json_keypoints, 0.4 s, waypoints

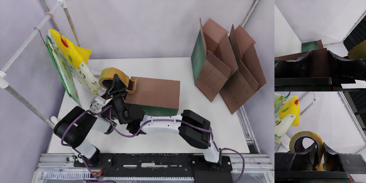R 283 169 371, 79 43 43, -6 -65 76, 25. L 354 124 227, 97 -16 20, -20 1 98, 55. Camera -147 24 953, 53 5 -85, 3 -100 -5
{"right": {"points": [187.7, 116.9, 319.1, 283.9, 183.8, 353.5, 281.3, 154.3, 388.0]}, "left": {"points": [237.9, 143.4, 203.1, 346.5, 124.9, 263.6, 361.5, 123.9, 190.3]}}

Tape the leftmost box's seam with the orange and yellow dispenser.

{"right": {"points": [187.3, 116.8, 344.5, 282.7, 176.6, 387.2, 281.9, 163.7, 402.4]}, "left": {"points": [238.8, 149.6, 202.7, 348.9, 135.7, 261.8, 362.8, 134.8, 188.0]}}
